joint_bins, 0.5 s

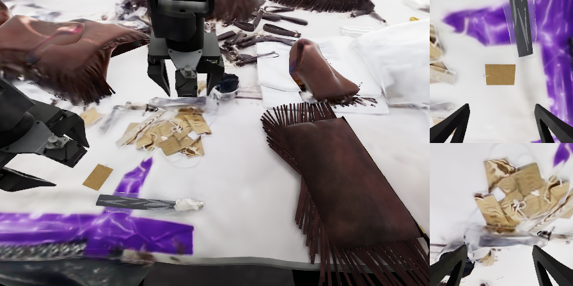R joints -108 0 97 -94 7 76 -23, 473 80 112, 1 8 -100, -14 99 8, 73. L joints 112 -74 -116 132 82 -51 -78, 329 280 78, -1 -1 -100, -95 31 1, 73. Torso joints 162. Base. Camera 218 23 332, 52 1 -86, 2 -100 0

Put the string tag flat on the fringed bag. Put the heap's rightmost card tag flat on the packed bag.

116 118 147 127 136 105 114 185 128 128 128 128 128 128 128 190 128 128 128 128
